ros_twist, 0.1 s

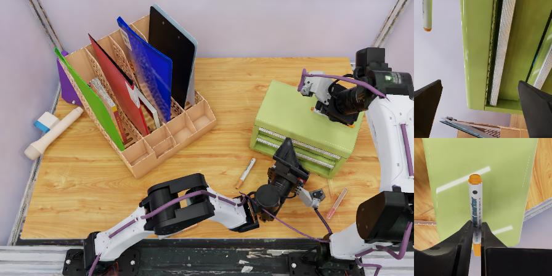R 337 -310 247, 41 28 -87, 88 -37 30, 12. L 283 -205 153, 83 -55 11, 7 -8 -99, 90. Camera -167 7 972, 51 1 -86, 2 -100 -1

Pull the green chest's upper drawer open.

right_twist: {linear: {x: 0.005, y: -0.003, z: 0.001}, angular: {x: 0.00, y: 0.00, z: 0.00}}
right_gripper: {position: 0.000}
left_twist: {linear: {x: 0.000, y: 0.000, z: 0.000}, angular: {x: 0.00, y: 0.00, z: 0.00}}
left_gripper: {position: 0.090}
